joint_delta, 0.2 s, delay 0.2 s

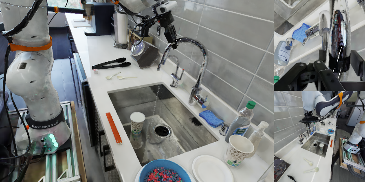R joints -6 7 27 -110 -39 126 82, 636 138 331, 38 -34 -86, 66 75 -1, 44. Camera 116 -605 631, 33 76 -56, 93 -36 6

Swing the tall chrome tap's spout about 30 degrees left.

R501486505497515489499540
